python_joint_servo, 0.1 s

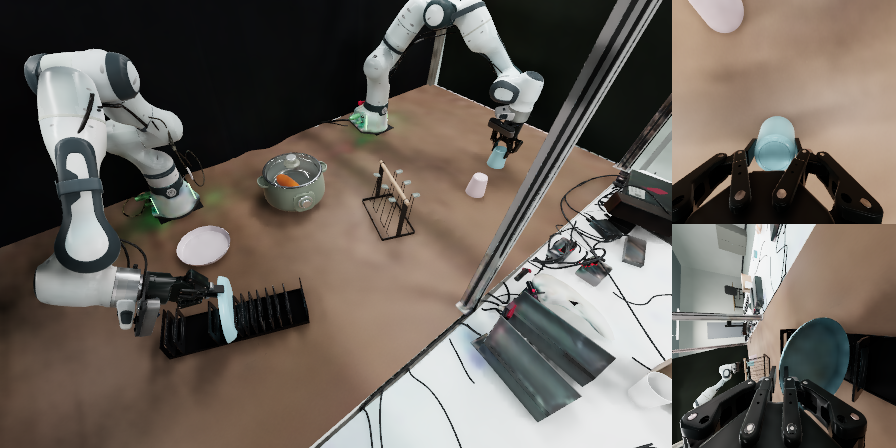R joints -15 24 -9 -113 69 106 -45, 612 -563 186, 28 82 -50, -18 -47 -87, 15. L joints 26 30 -6 -107 4 137 114, 585 771 64, -2 0 -100, -100 10 2, 63. Camera 1164 -592 913, -56 41 -72, 59 80 0
right.servo_j([-0.257, 0.416, -0.163, -1.967, 1.196, 1.857, -0.781])
right.gripper.move(0.015)
left.servo_j([0.451, 0.524, -0.100, -1.872, 0.078, 2.393, 1.989])
left.gripper.move(0.063)

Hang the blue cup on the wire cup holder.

right.servo_j([-0.249, 0.409, -0.166, -1.980, 1.199, 1.891, -0.784])
right.gripper.move(0.027)
left.servo_j([0.450, 0.545, -0.099, -1.862, 0.082, 2.422, 1.984])
left.gripper.move(0.023)
